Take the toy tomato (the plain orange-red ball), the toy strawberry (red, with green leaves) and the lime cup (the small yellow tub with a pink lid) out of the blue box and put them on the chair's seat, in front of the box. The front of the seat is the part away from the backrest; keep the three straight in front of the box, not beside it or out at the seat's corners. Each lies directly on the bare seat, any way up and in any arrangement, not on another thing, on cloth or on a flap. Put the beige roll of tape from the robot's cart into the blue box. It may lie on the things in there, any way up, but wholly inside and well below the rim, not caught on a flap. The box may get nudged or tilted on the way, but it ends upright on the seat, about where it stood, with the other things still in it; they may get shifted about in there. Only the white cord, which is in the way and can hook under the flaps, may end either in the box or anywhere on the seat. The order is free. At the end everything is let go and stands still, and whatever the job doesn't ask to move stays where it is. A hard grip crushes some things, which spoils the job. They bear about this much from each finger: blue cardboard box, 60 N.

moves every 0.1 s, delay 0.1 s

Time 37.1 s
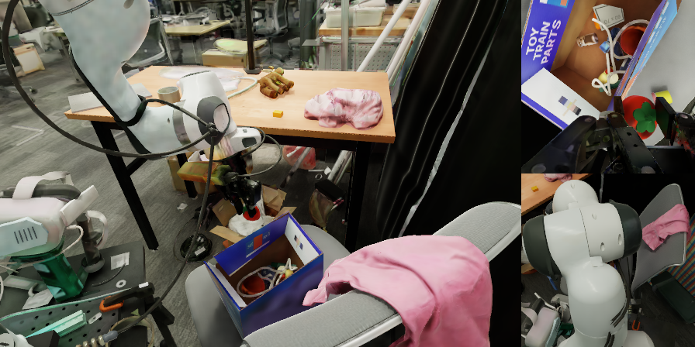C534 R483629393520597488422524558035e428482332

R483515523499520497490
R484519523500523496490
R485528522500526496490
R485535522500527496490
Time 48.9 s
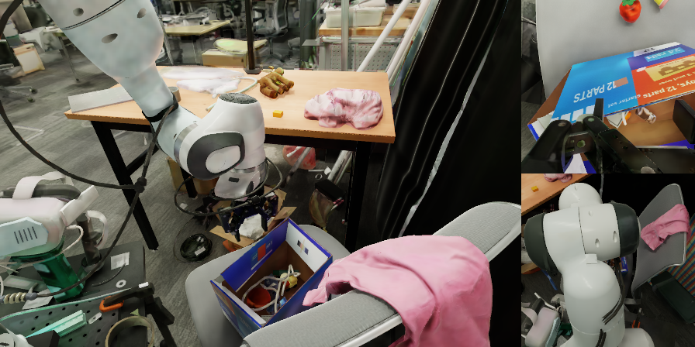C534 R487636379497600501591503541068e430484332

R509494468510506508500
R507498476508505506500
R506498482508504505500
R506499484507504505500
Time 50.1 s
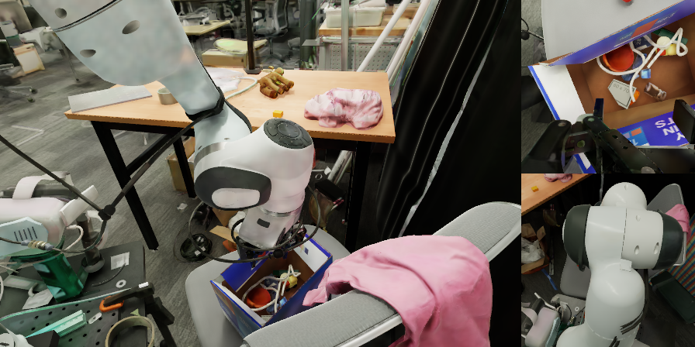C534 R496634359487598517594507533068e437482316

R505501500504502503500
R504501502503502502500
R503501504503502502500
R503501504503502502500
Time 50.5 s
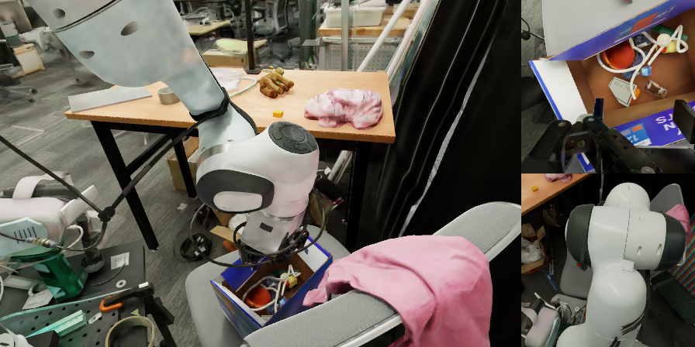C534 R496634358486597518594508532068e438482315

R503501504502502502500
R504501503
R503502501
R502502501
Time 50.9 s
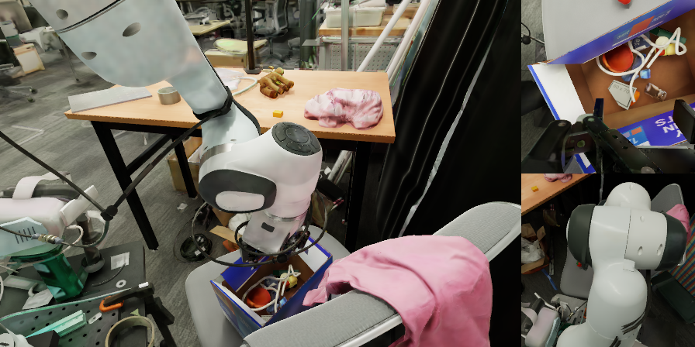C534 R497634358485597520595509531068e438482315

hold
hold
hold
hold
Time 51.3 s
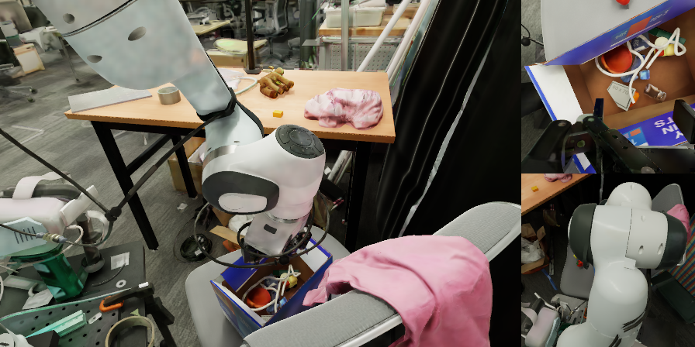C534 R497635359484597520595509530068e439483315

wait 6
R497513502501497500500
R495528505502495501500
R493542508503493501500
R497539506502495501500
R499544507502496500500
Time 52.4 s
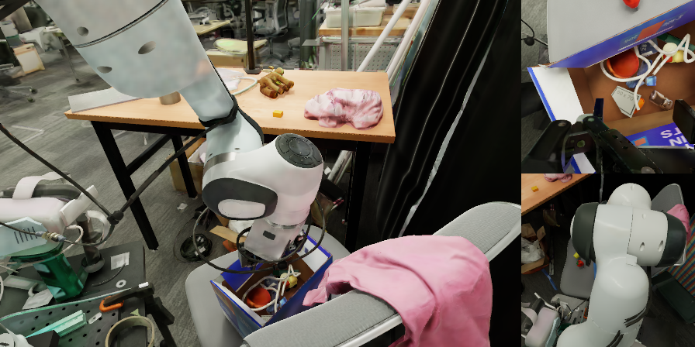C534 R494640360481596521593510535068e442485316

R501546509502497499500
R500550511503496499500
R501541509502497499500
R501543509502498498500
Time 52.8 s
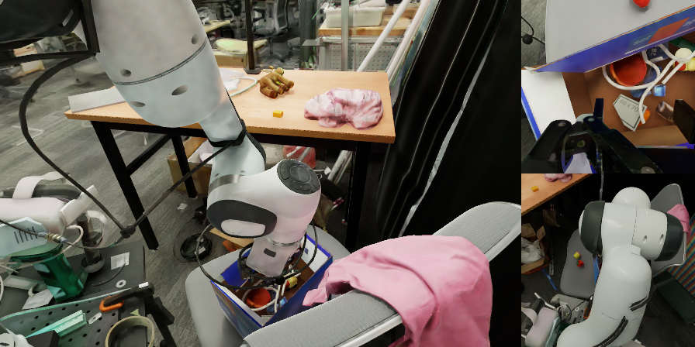C534 R492651362479595522591511540068e449493318

R501545510502498498500
R499549511502497498500
R500540509
R500543509501498498500
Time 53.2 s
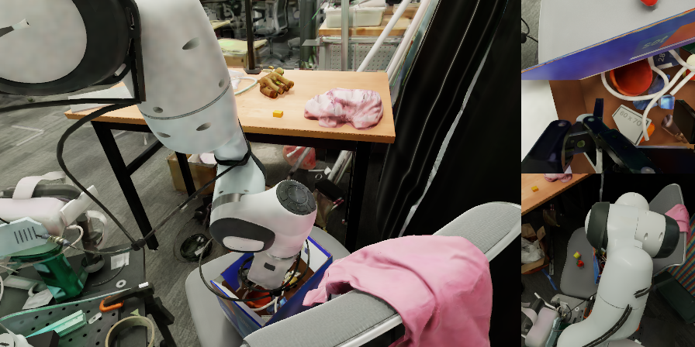C534 R490663364478595522590511543068e456502320

R500543510501498498500
R499544511501497497500
R499541510501497497500
R498536510502498498500
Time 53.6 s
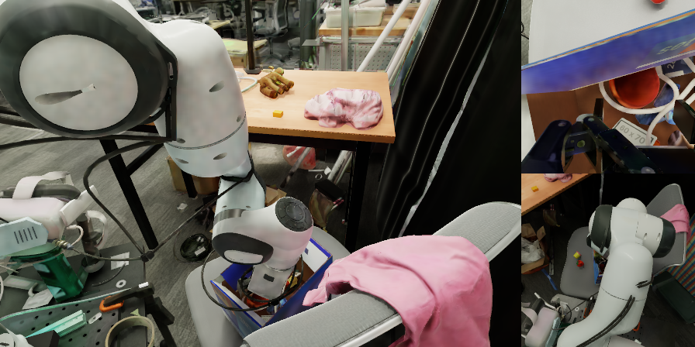C534 R489673366477595523589511545068e460511321

R498530510503499498500
R499524509503500498500
R500520508504503499500
R500517506505505500500
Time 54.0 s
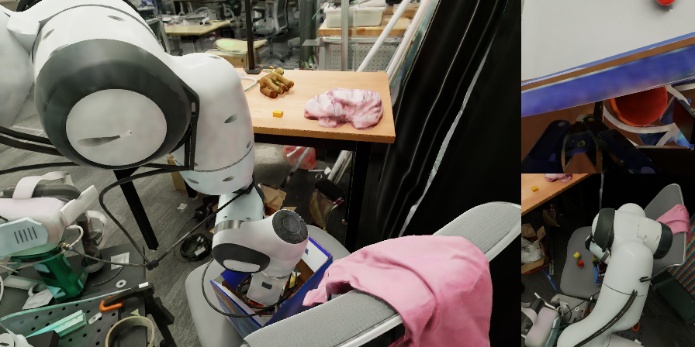C534 R487680369476594524588510547068e463518321

R501515505505506500500
R502513504504505500500
R502513502503507501500
R502513501502509502500
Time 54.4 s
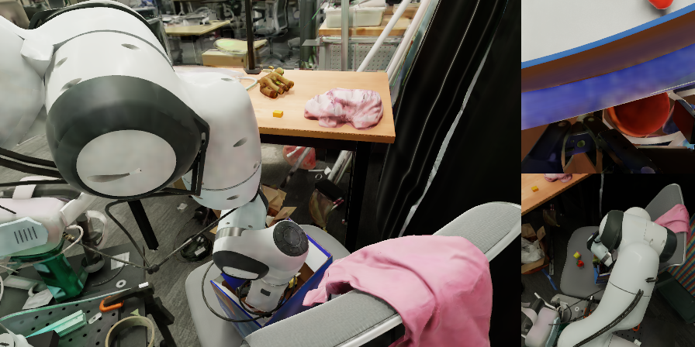C534 R486683371475592530590510543068e466522318

R502514501501510502500
R502512500500508502500
R502510499499506501500
R502508499499504500500
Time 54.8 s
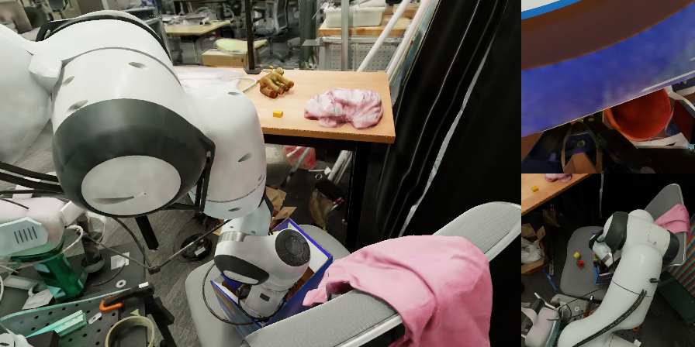C534 R486685371475591533592512537068e467524316

R501507498499503500500
R501506498499503500500
R501506498499503500500
R501506498
R501505498
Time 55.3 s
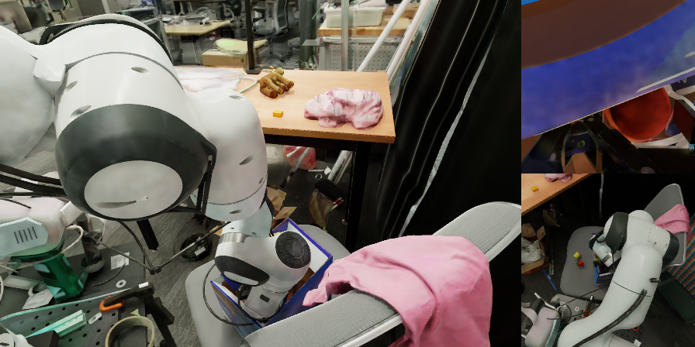C534 R486686371475591533593512536068e467525316

R501504498
R501503499
R501502499
hold
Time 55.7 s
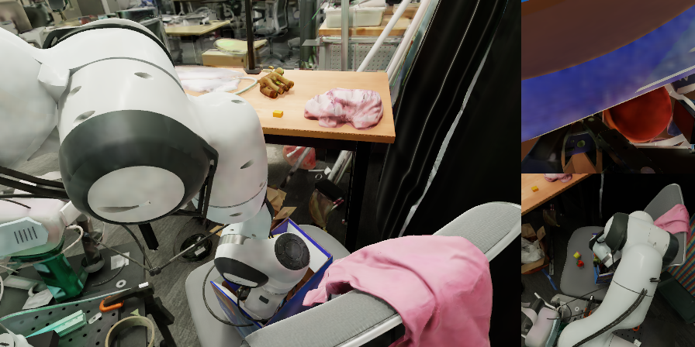C534 R486687371476591533593513534068e468526316

hold
hold
R501500499500500499460
R501500499500500499460
R500500499500500499460
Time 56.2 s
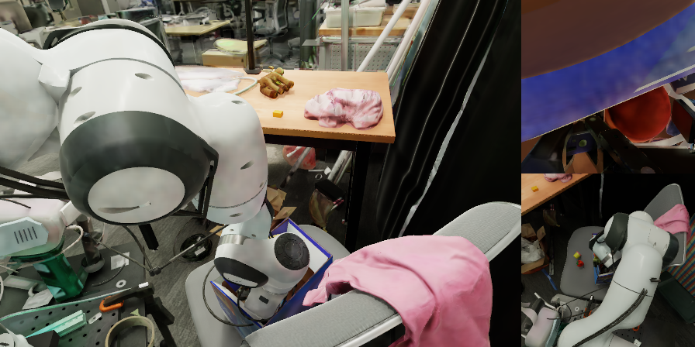C534 R487687371476591533593512534064e468526316

R500500499500499500460
R500500499500499500460
R500500499500499500460
hold
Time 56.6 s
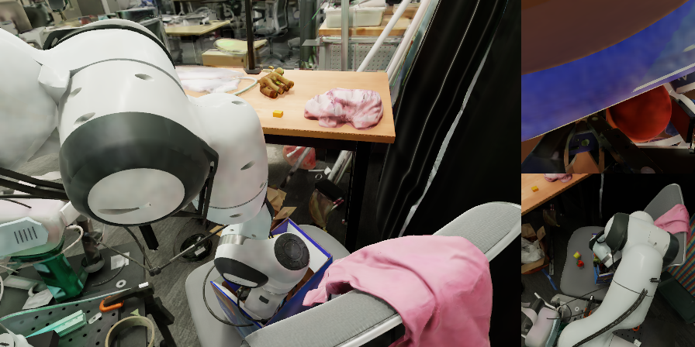C534 R487687371476591533593512534063e468526316

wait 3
R499495499500494497490
R499490499500489495490
R501486496497486494490
R503481494494485493490
R505475491493489494490
R506469490492492496490
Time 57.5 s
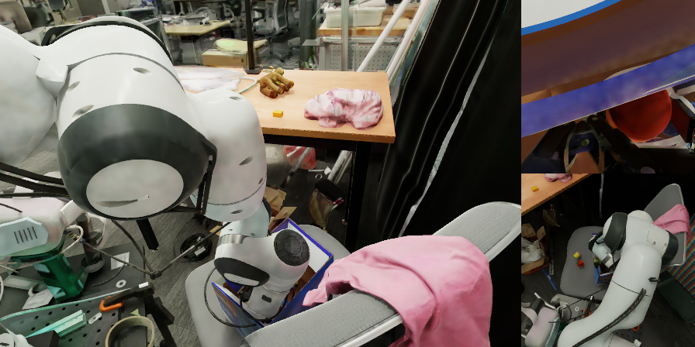C534 R488686370478593530591508542063e467525317

R504459490493496498490
R503451489494498500490
R501435487495502502490
R501422484496504502490
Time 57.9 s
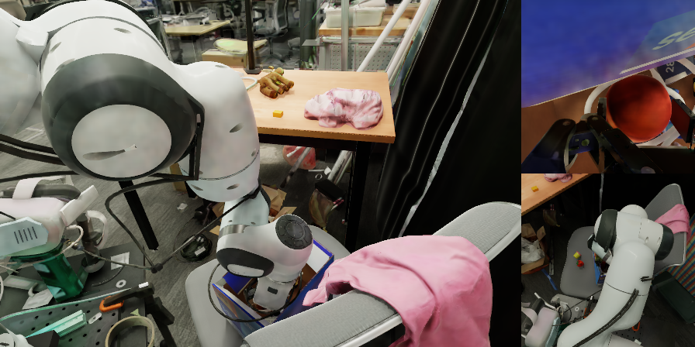C534 R493680367481595525589506545063e463518321

R499411483496505502490
R494428487497504503490
R491426487497504503490
R487424490498504503490
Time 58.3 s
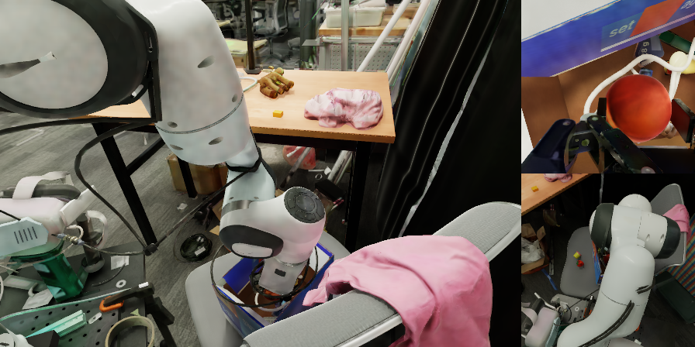C534 R498662364482595524591506542063e457503318

R486418493499503503490
R484410496501502504490
R482429498501502503490
R480428498502502503490
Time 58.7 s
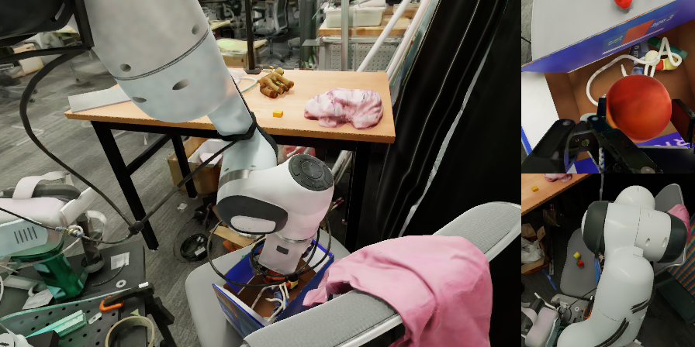C534 R499643362482595525591506540063e447490315

R479450498501502503490
R480465499501502504490
R482478500500502503490
R483486501500502503490
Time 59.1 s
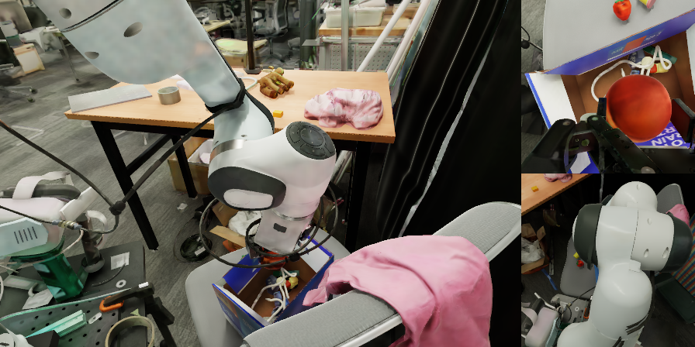C534 R498631361482595527591506540063e439482313

R484489502500502503490
R486489503500502503490
R488489503
R492490504
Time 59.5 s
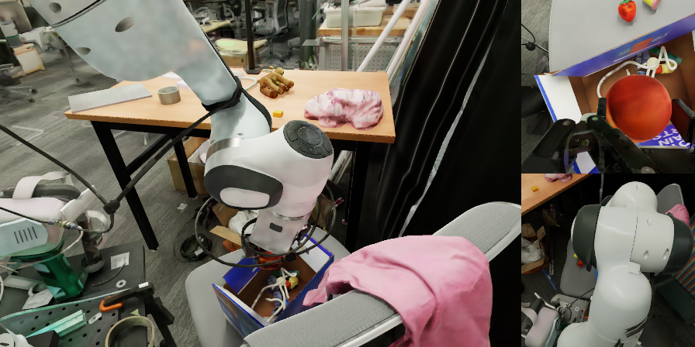C534 R496630361481594526592508539063e438481312

R495493503
R497497503
hold
R500503501
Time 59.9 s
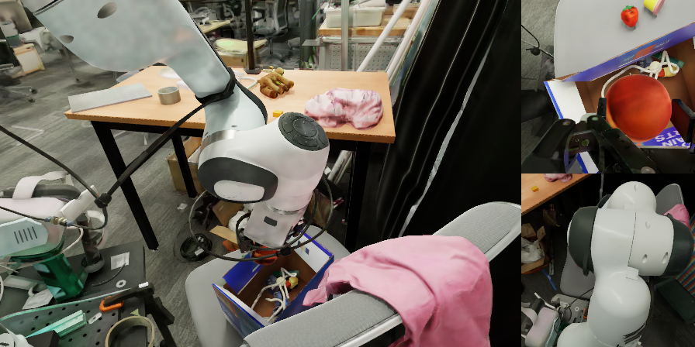C534 R494627361480594527592508538063e435479312

R502503501
R502503500
R503503500
R503503500
R503503500
R503503500
R503503500
R503502500
R503502500
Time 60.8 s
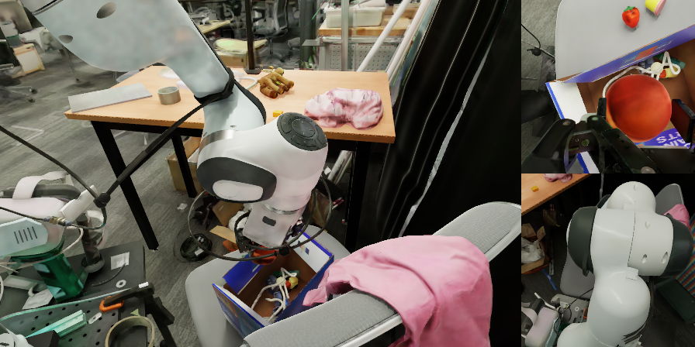C534 R494628361480594527592509538063e435479312

R503501501
R503501501
R502501501
hold
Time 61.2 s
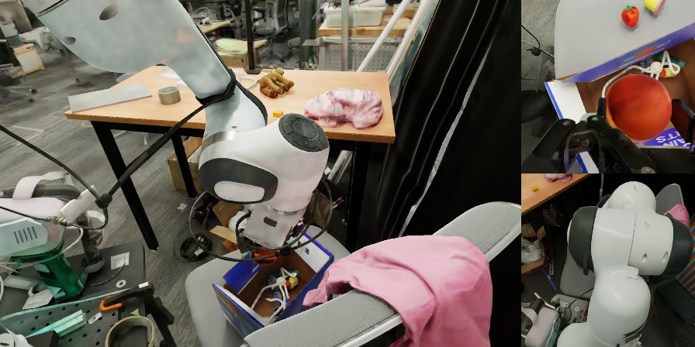C534 R494628361480594527592509538063e436479312

hold
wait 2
R491500512500498500490
R482500524
R474500535500496500490
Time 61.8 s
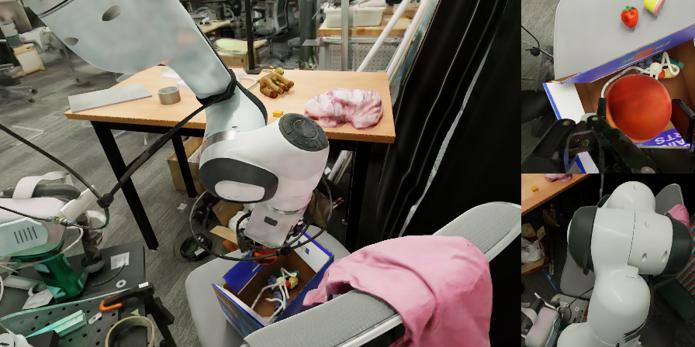C534 R494628363480594527592509539063e436480313

R478500530
R475500530
R473501529499499501490
R470501532499499501490
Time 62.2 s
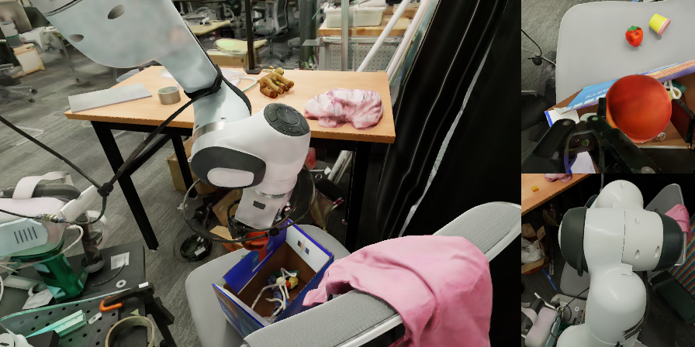C534 R488628373479594526590508543063e435480316

R475500525
R475500527500499500490
R473500528500499500490
R470500533499498501490
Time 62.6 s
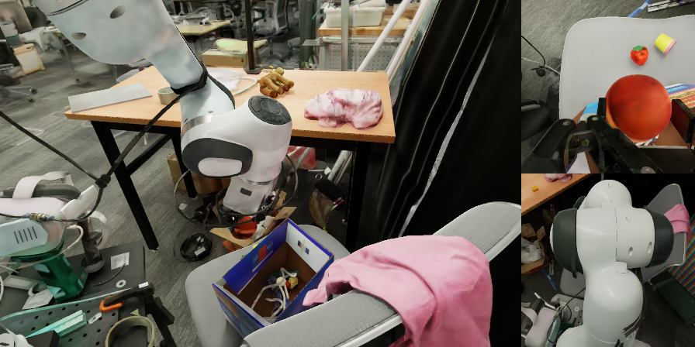C534 R481629382478594525589509546063e433480320

R475500525
R475502528
R476503529499499500490
R474505534499498500490
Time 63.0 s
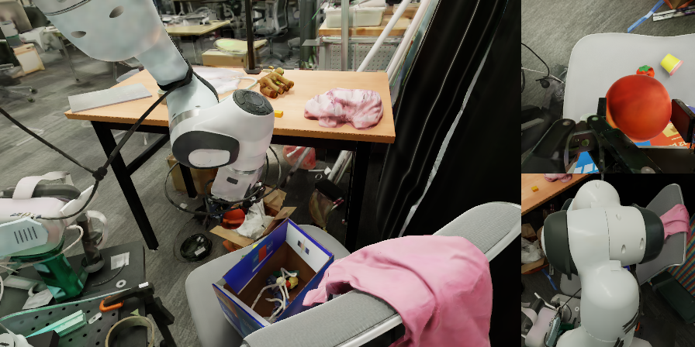C534 R473629391476594524587510548063e432480323

R480504527
R480510529500498501490
R481515529499497501490
R479520532499496501490
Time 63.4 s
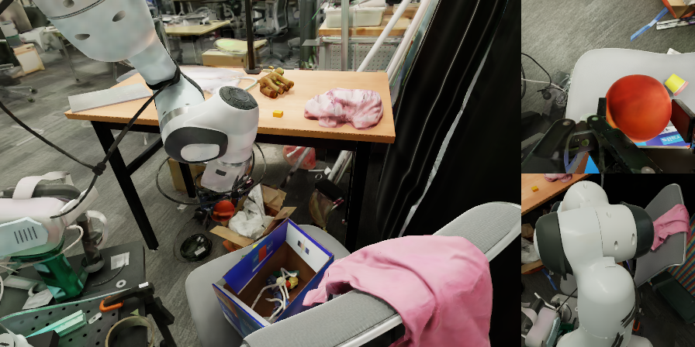C534 R466630400476594523586510550063e431482328

R484517526
R487525523499497500490
R490532519499497500490
R490540518499496500490
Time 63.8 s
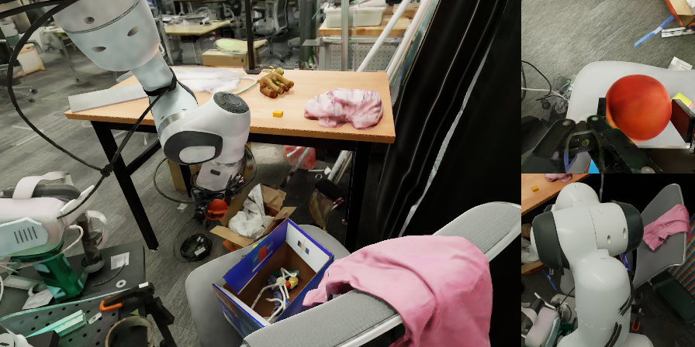C534 R461636407474594522584510554063e433487333

R493532514
R496536510
R500539506500497500490
R502545504500496500490
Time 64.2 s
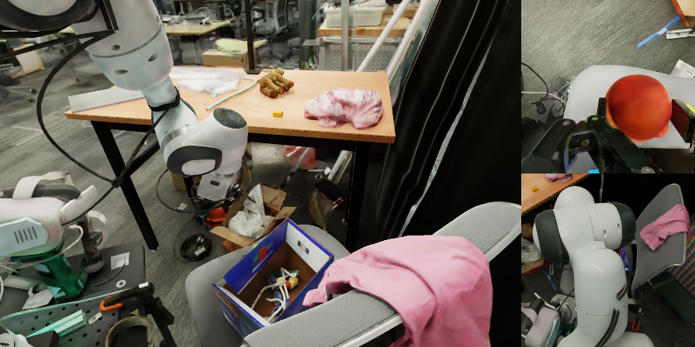C534 R458647410473594521582511555063e438494338

R503536503500496500490
R503539503500495500490
R504540502500495500490
R504545502500494500490
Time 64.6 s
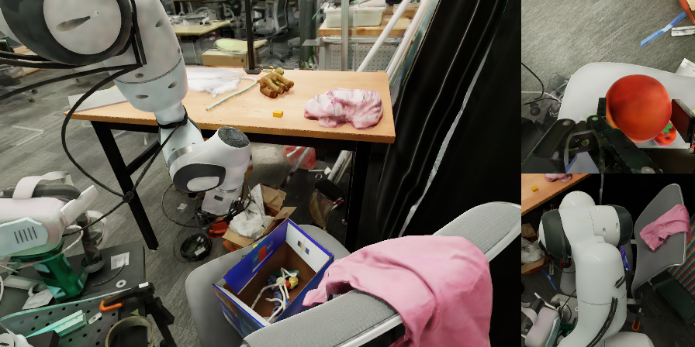C534 R458658410472594519582512557063e443503342

R504536502501495500490
R504539502501495500490
R505540502501496500490
R505542502501496499490
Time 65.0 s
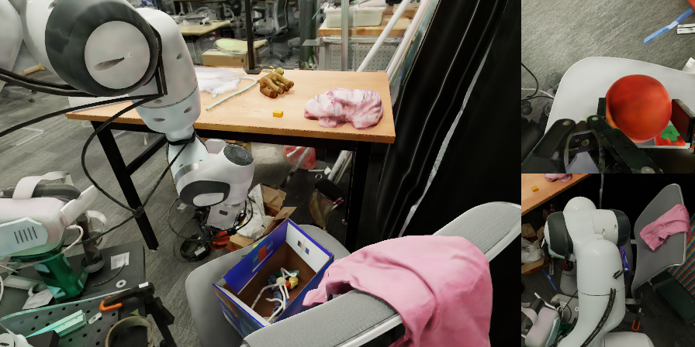C534 R458670410471594518580513559063e447512345

R505536502501497499490
R504533502501497499490
R504527503
R504523504501497499490
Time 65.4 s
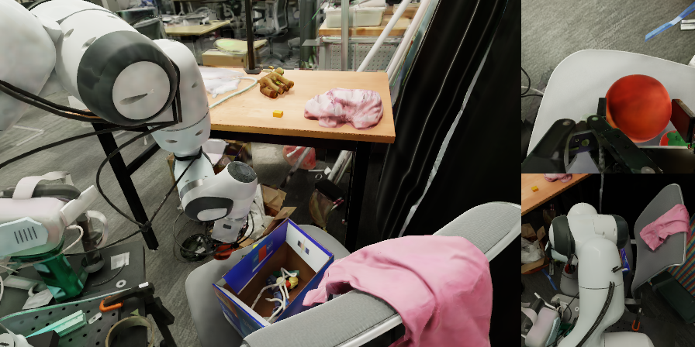C534 R459680409471594518580513559063e449521347

R503519504
R503515503
R502512503
R502511503
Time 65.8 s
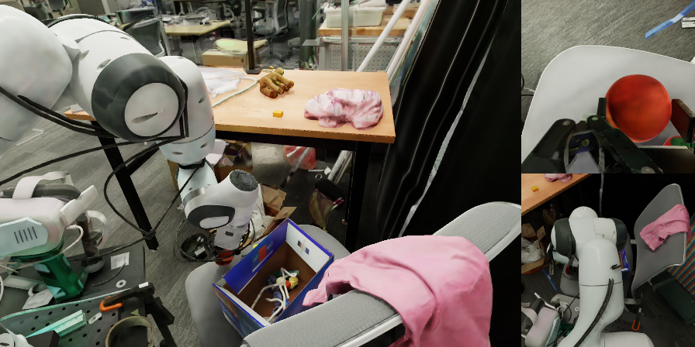C534 R459686409472594518580513559063e451526349

R502510503
R501510502
R501509502
R501506502
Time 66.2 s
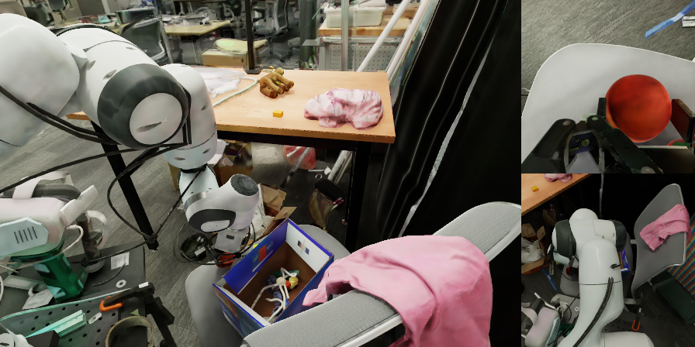C534 R459689409472594518580513559063e451529349

R501503502
R501501502
R501499502
R501499502
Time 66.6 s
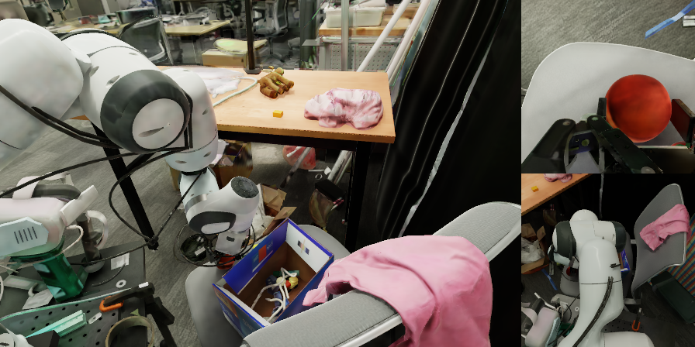C534 R459691409472594518580513559063e451531349

R501499502
hold
hold
hold
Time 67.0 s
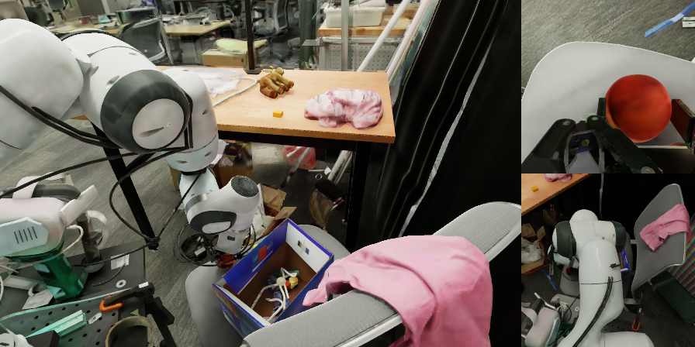C534 R460690410472594518578512561063e451531349

hold
hold
R500500500500500501514
R500500500500500501514
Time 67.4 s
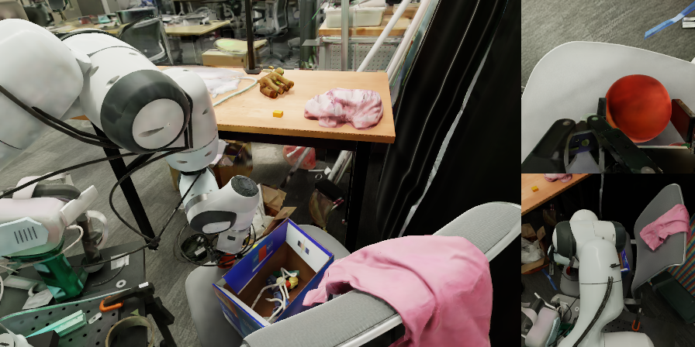C534 R460690410472594518578511561063e451531349

R500500500500500501514
R499500499500500501508
hold
hold
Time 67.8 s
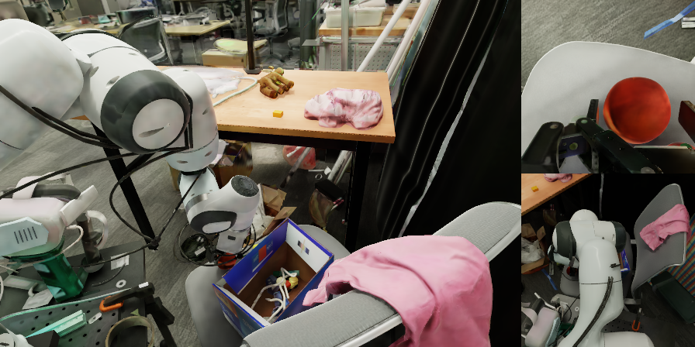C534 R460691410472594518578511561076e451531349

hold
hold
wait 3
R503475498
R504452496
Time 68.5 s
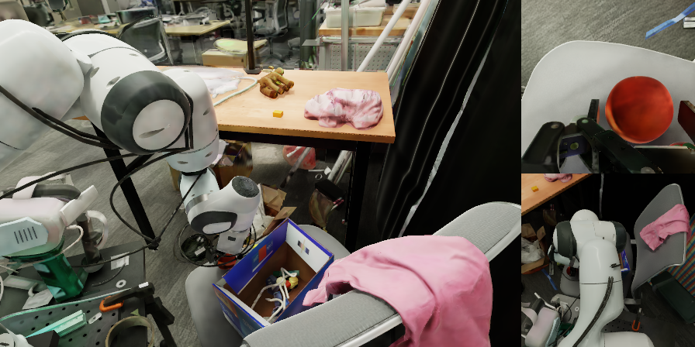C534 R460691409471594518578512561076e451530349

R499430492499500501480
R490413486498500502480
R486429484498501502482
R480427480496502502493
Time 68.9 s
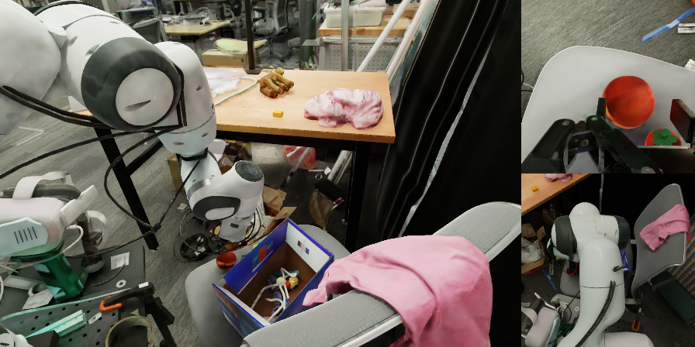C534 R462677410470594518577512563059e450520346

R476427477496503503500
R473421475495503503500
R478436479496504502500
R478432478496504502500
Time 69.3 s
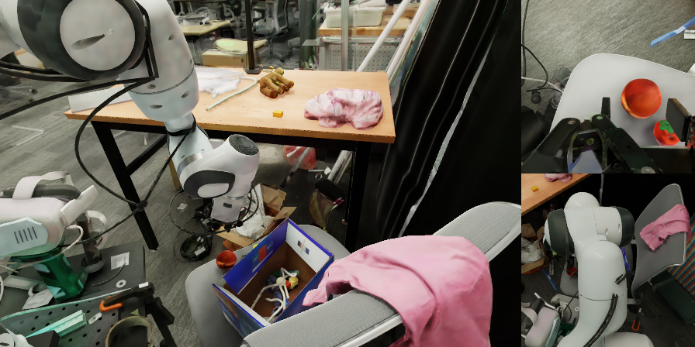C534 R458659407468593516575515564056e444503341

R477432470496504502500
R475427462496504503500
R476429448495504503500
R481446456496505502500
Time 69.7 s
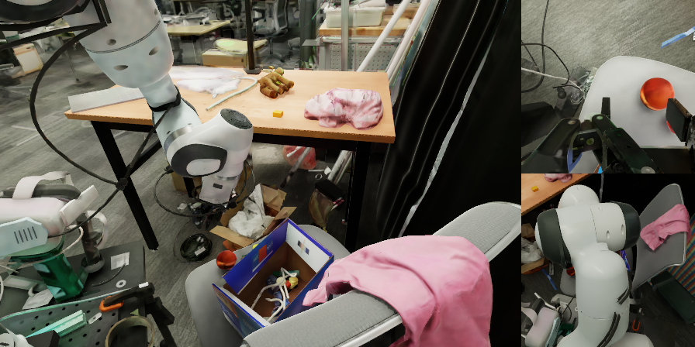C534 R454642400465593512574520565056e436489334

R481451449496505501500
R482463449497505501500
R482469447497504501500
R485473446498504501500
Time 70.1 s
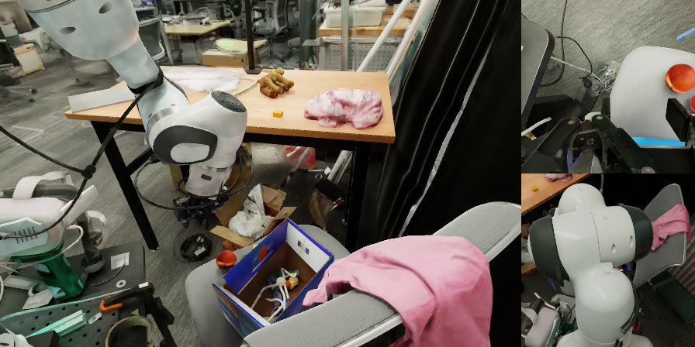C534 R450630387463592509574524563056e427478325

R488479459
R490483458500502501500
R490486457
R491488452500502501500
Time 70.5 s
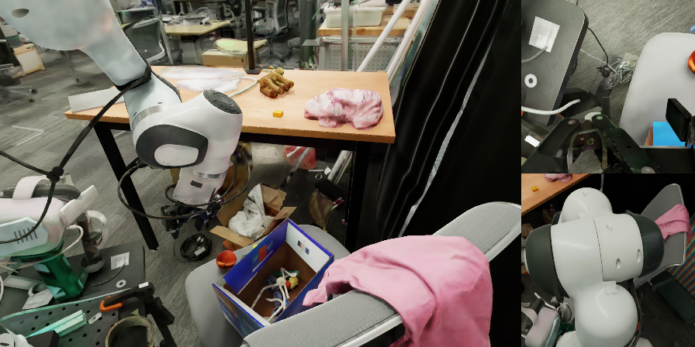C534 R448626374461592507574527562056e421473319

R492489461
R493489460
R492490458500502500500
R492491452
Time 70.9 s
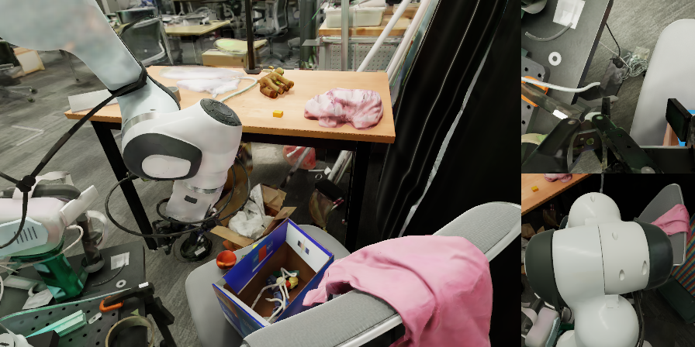C534 R447625362459591506574529561056e418471315

R494492460
R494492458499501499500
R494492456
R494492453498500500500
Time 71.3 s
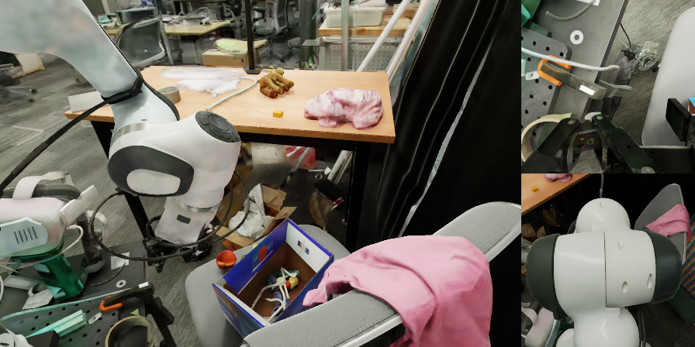C534 R446625351458590505574531560056e415469311

R495492459
R496492463
R496493469
R496493472
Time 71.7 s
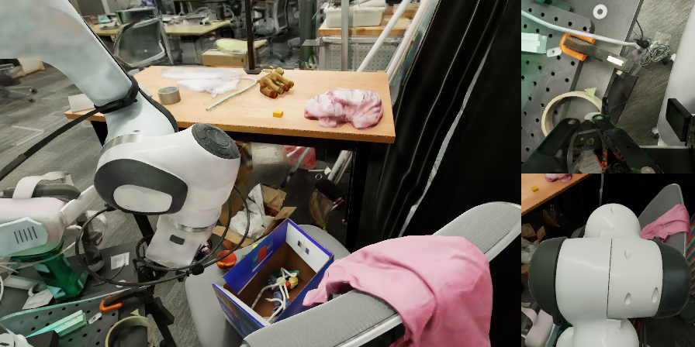C534 R445625339456590504573533560056e413468308

R496493475500500499500
R496493479
R497493482
R497494485
